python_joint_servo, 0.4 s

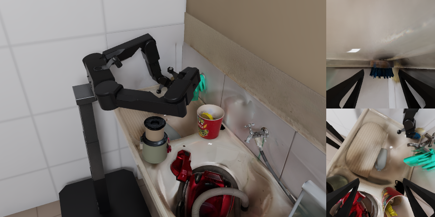R joints -101 47 92 -90 -85 70 48, 397 -145 547, -8 55 -83, 91 38 17, 99. L joints -78 -173 -9 84 9 5 -34, 576 323 293, 77 20 -61, -26 96 -1, 77. Camera -212 -1445 1393, 31 76 -56, 93 -38 0
right.servo_j([-1.765, 0.822, 1.614, -1.572, -1.490, 1.214, 0.839])
right.gripper.move(0.099)
left.servo_j([-1.368, -3.024, -0.153, 1.460, 0.159, 0.086, -0.587])
left.gripper.move(0.077)

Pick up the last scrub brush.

right.gripper.move(0.100)
left.servo_j([-1.406, -2.991, -0.108, 1.381, 0.120, 0.038, -0.559])
